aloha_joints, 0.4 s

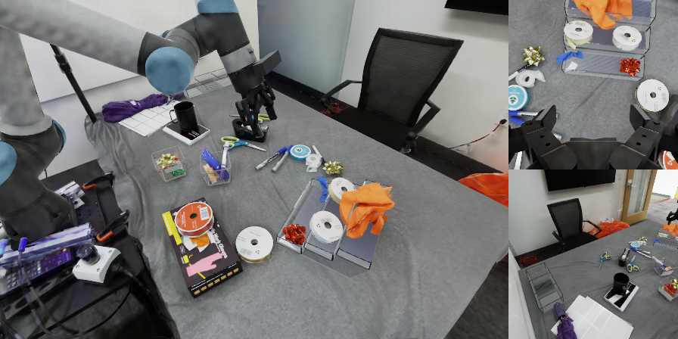R joints -212 -72 98 -136 -102 26, 603 -279 263, 17 -35 -92, -87 -49 2, 85. Camera 266 -729 617, 40 63 -67, 81 -58 -5
[-3.701, -1.259, 1.714, -2.369, -1.774, 0.460, 1.00]

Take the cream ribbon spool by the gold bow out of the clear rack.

[-3.719, -0.978, 1.499, -2.528, -1.842, 0.515, 1.00]
